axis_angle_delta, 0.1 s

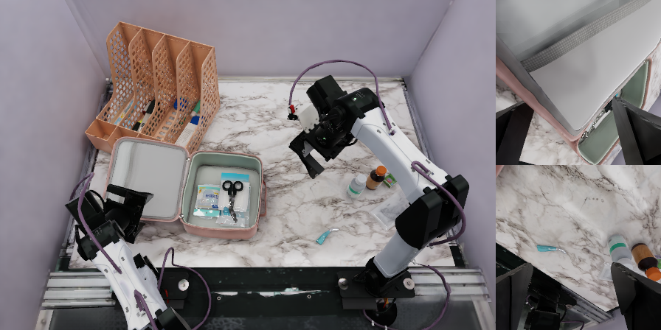R 278 -151 207, 17 18 -97, 73 -69 0, 86. L 185 327 108, 70 -4 -71, 67 -32 67, 88. Camera -172 50 968, 50 -1 -87, -1 -100 1

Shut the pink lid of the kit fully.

right position: 0.0 0.0 0.0; gripper: 8.6
left position: 0.9 0.9 2.0; rotation: 0.94 -0.09 -0.31 9.2; gripper: 8.9
